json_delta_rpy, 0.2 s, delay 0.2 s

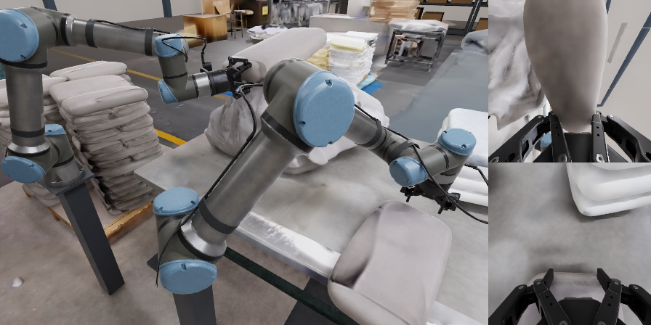R 558 -878 66, 36 -1 -93, -4 -100 -1, 88. L 461 -288 427, 84 -53 10, -11 1 99, 50. Camera -343 -806 685, 68 49 -54, 58 -82 -1

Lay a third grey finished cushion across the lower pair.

{"right": {"grip": 0.99}, "left": {"position": {"x": 0.9, "y": 2.2, "z": 1.0}, "rotation": {"roll": -0.1, "pitch": -0.1, "yaw": 0.2}, "grip": 0.12}}
